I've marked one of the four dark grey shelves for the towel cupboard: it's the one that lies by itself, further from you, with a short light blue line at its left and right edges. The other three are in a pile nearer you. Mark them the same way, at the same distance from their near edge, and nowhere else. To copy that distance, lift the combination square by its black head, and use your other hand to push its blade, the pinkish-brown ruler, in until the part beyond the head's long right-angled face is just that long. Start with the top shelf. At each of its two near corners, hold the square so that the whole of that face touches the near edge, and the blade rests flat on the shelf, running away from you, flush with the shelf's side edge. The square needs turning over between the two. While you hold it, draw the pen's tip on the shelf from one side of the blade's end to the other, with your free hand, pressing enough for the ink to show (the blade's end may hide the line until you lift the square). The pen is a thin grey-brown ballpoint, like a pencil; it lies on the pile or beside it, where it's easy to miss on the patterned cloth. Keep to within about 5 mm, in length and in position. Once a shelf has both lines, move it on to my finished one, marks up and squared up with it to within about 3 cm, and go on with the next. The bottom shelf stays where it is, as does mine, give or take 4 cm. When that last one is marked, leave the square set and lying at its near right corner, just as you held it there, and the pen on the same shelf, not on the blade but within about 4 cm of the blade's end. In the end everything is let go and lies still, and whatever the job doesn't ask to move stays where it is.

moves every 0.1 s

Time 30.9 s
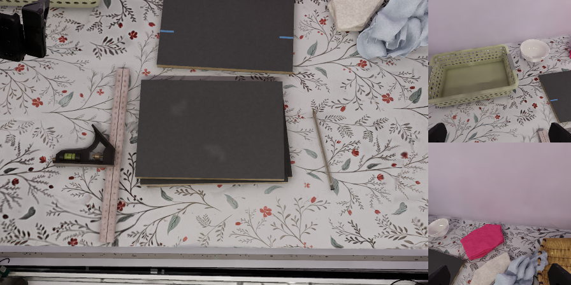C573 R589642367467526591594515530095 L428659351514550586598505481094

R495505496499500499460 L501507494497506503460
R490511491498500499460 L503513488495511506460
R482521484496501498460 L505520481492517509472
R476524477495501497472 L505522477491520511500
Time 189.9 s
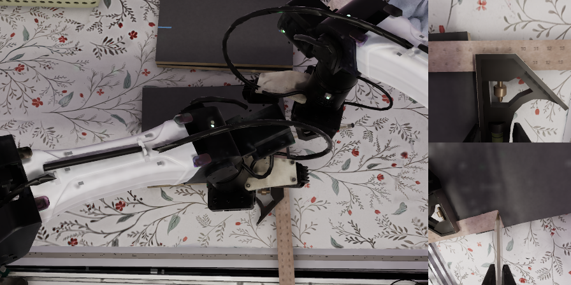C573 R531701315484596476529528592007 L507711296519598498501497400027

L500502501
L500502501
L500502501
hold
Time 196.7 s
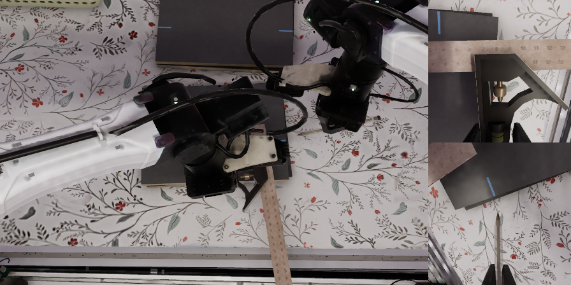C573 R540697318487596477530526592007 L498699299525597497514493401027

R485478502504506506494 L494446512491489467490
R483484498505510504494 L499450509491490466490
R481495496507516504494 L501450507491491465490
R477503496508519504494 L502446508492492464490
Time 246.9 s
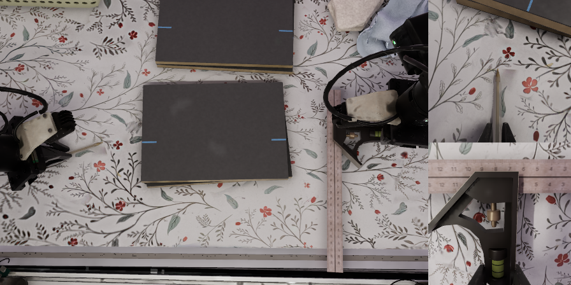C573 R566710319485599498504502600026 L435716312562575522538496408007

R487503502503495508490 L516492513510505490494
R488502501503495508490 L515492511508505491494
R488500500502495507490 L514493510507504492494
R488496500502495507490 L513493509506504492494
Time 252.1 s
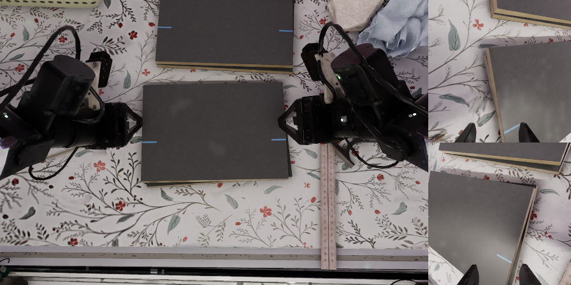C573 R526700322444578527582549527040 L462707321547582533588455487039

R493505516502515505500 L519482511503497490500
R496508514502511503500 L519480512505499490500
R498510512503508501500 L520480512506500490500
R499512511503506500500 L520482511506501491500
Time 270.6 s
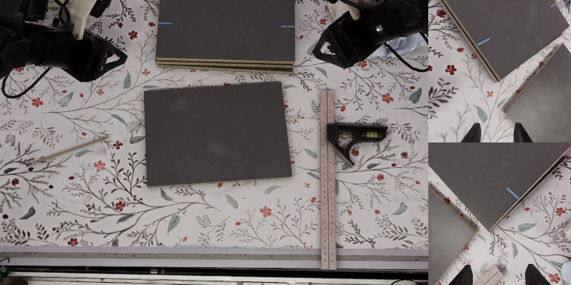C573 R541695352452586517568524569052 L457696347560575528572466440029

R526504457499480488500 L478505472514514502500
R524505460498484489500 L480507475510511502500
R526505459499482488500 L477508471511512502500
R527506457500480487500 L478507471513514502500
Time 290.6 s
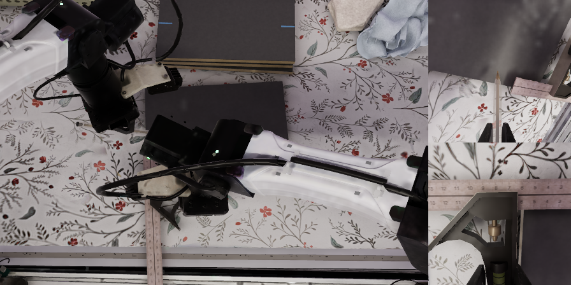C573 R488712294478598500491498600027 L462702318519596478539472412007

R497504500498500501490
R497506499
R497506499498500501490
R496503498
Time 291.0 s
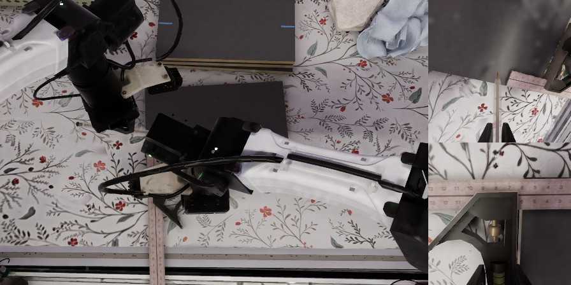C573 R489714295480598500492499600027 L462702318519596478539472412007

R495500497
R495498497
R494498497
R494498497
R494498497
R495498497
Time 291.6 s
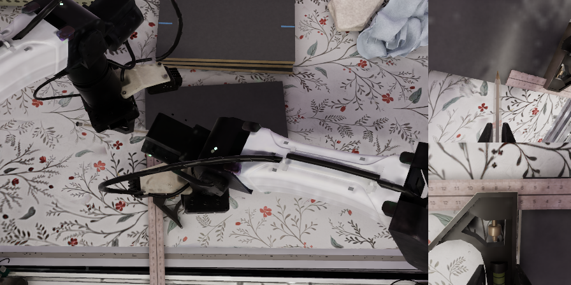C573 R489714295480598500492499600027 L462702318518596478539472412007

R495498497
R496499496
R498499496
R499499498
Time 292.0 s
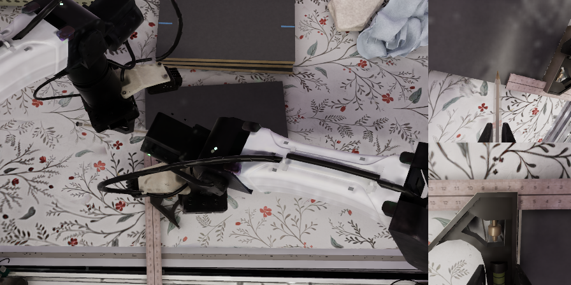C573 R488714295478598499492499600027 L462702318518596478539472412007

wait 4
R502500501500501499490 L502500498
R503501504 L503501496
R504502505 L503502494
R504502505 L502504493
R504503506 L502505491
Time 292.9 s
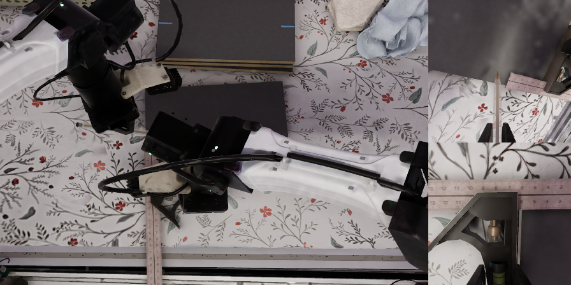C573 R488714295478598498492500600027 L462702317518596478539472412007

R504503506500501499490 L502505490
R504503505 L503503491
R504504505 L503503491
R503504504 L503502493
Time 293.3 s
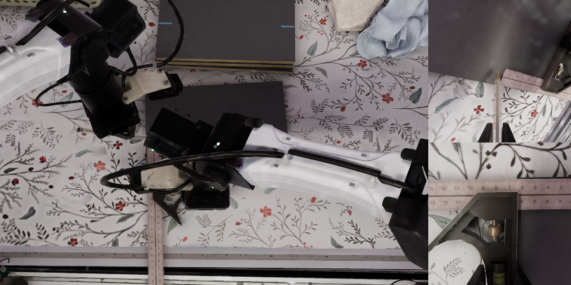C573 R489715296478598499493500600027 L462703316518596478539472412007

R502503503 L502501494
R501503503 L502500495
R501503503 L501500495
R501502503 L501500495
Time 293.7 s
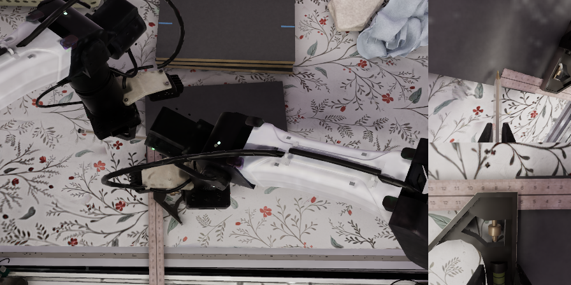C573 R489715296478598498493500600027 L462704316518596478539472412007

R501502502 L501500495
R501502502 L501500496
R501502502 L501500497
R501502502
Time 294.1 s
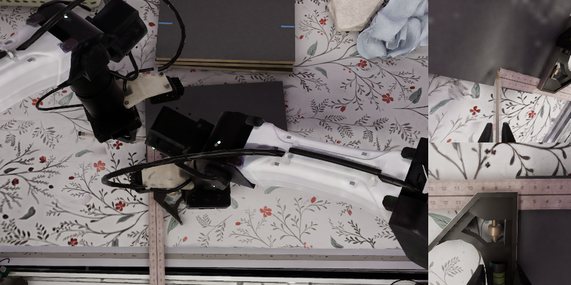C573 R489715296478598498493500600027 L462704315518596478539472412007

R501502502
R501502502
R501502502
R501502502 L501502500
R501502502 L501503499
R501502502 L502505499
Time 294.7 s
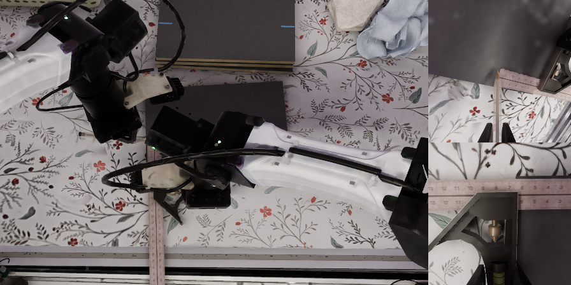C573 R489715296478598498492500600027 L463704314518596478539473412007

R501502502 L503506498
R501502502 L502505499
R501502501 L502504500
R501502501 L501503500
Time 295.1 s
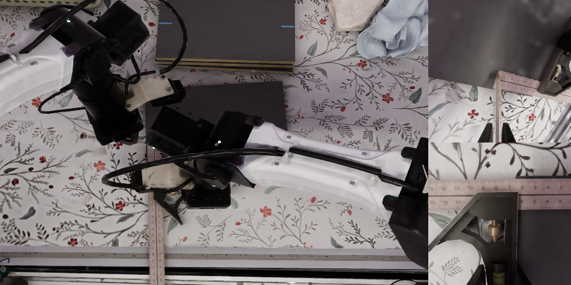C573 R489715296478598498492500600027 L463705314518596478539473412007

R501502501 L500503500
R501502501 L500503500
R500502501 L500503500
L500502500
L500502500
L500502500
L500502500
L500502500
L500502500
L500502500
L500502500
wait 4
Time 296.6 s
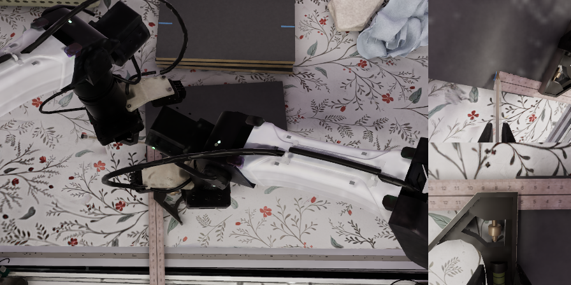C573 R489715296478598498492500600027 L463705314518596478539472412007

hold
L497500501
L495499501
L493499500
L491499499
L490499498
L488499498
L486499498
L485499498
L483499498
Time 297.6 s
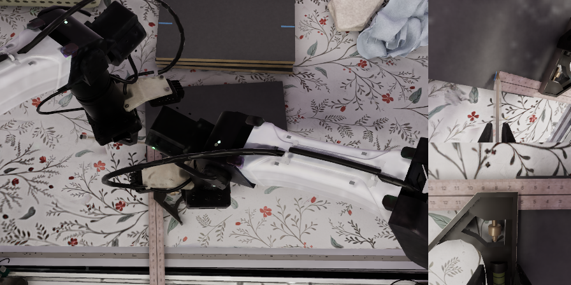C573 R489715296478598498492500600027 L463706314520595478538471412007

L481499498
L481499498
L482500498501500503494
L484500498501500503494
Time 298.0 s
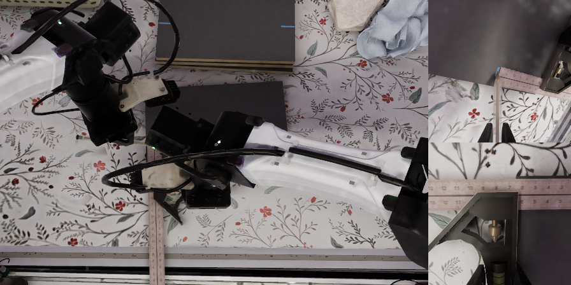C573 R489715296478598498492500600027 L461706314521595478538471412007

L485500498501500503494
L485499498500500503494
L485499498500500504494
L485499498500500504494
L485499498500500504494
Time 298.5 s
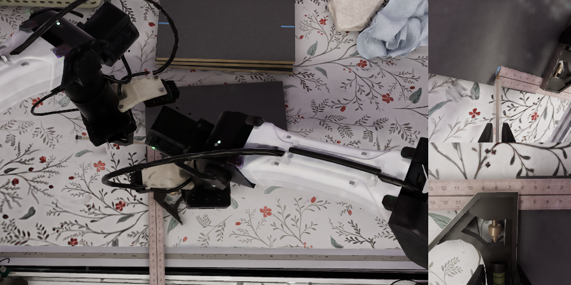C573 R489715296478598498492500600027 L461706314522595478538471412007

L487499498500500503494
L489499498500500503494
L492500498
L497500499
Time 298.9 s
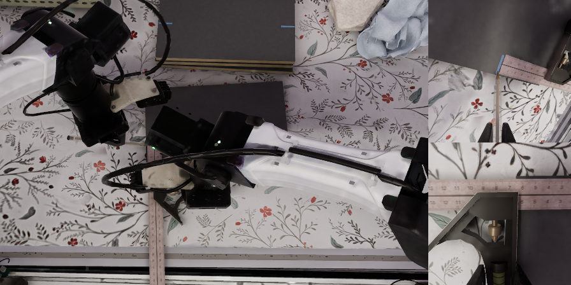C573 R489715296478598498492500600027 L458705314519596478539472412007

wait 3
L499499499
L497498499
L496493500
L495488501
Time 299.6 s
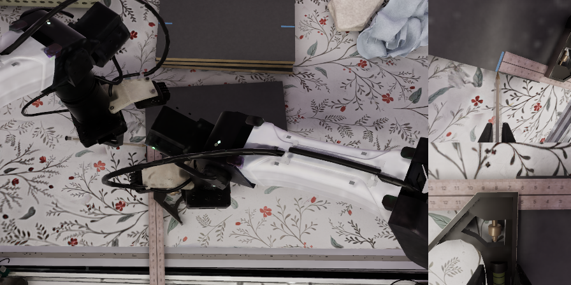C573 R489715296478598498492500600027 L456705313517596478539473412007

L496482503
L500476506
R500492497 L507476509502500495494
R499484493 L511479511504500494494
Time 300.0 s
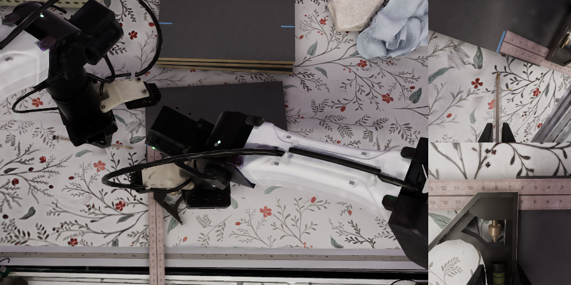C573 R489715296478598498492500600027 L453703312513596475541472413007

R499471491 L512484510504500493494
R500458489 L512488509503500493494
R502447490499502502490 L513488510504500493494
R502438493498504506490 L513488510504499493494
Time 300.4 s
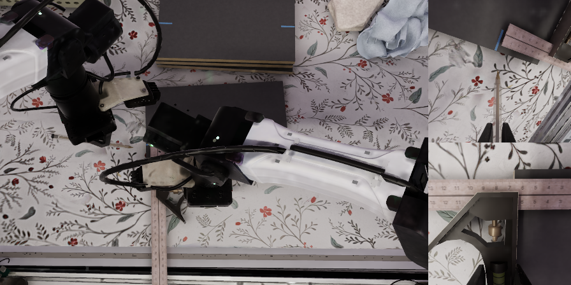C573 R491712296482598498493501600027 L453701313513596476540472413007

R507437498496508513490 L513489509504499493494
R509433502495510520490 L511492506502499494494
R510432507493513526490 L508488505501499495494
R509438508492513529490 L506483505501499497494
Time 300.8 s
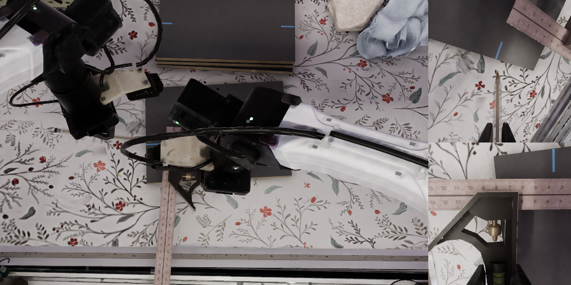C573 R497703300473596497505505600027 L455698315517596479539473412007

R504445507491513531490 L509484504503495498494
R500450504491511532490 L512488501505491498494
R498449503491511533490 L516496498507486498494
R496445505492510534490 L520503500509482498494
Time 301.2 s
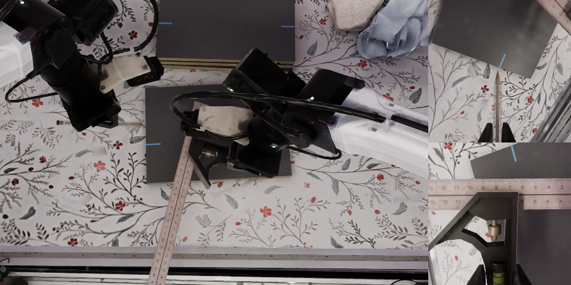C573 R504699306456590495520515597027 L458692317523596487545477414007

R494441506493510535490 L523510500510480499494
R494439507494510536490 L523514504510479499494
R495440507494509536490 L522515508512477499494
R496440506494509536490 L522514510513476499494
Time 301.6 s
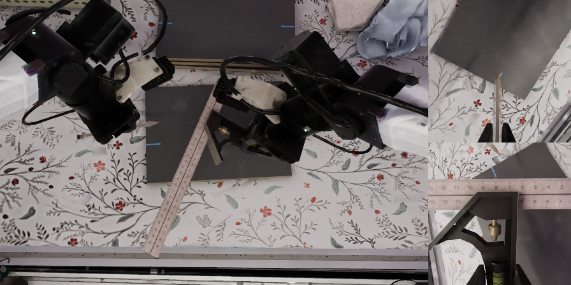C573 R509694311438578497531528591027 L465694316526597499558483420007

R495439507495508537490 L523512511514476498494
R496437507496508537490 L524510512515476498494
R496435507496508537490 L523510513515475498494
R497433508497507537490 L522510513515475497494
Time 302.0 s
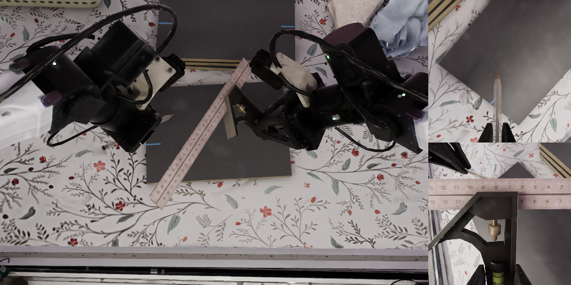C573 R514690317423563504539543581027 L472696317526595515572491431007

R497432509498507537490 L521510513516474497494
R498432509499507537490 L520510513516474497494
R500432508500506536490 L520509514516474497494
R501430508501506536490 L520510514516474497494
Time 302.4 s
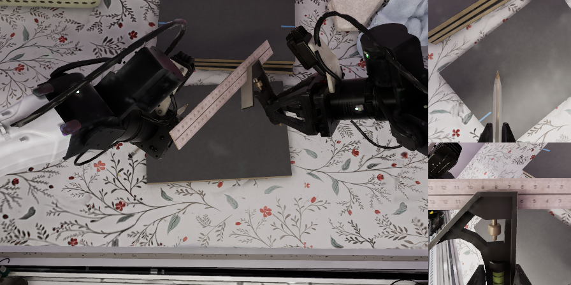C573 R518686323412546513541560569027 L479696318526591531583496445007

R503428508503506535490 L519515514516474498494
R504427508504507535490 L518519513515474499494
R505426508505507534490 L518519513515474499494
R507426509505507534490 L519515514516473498494
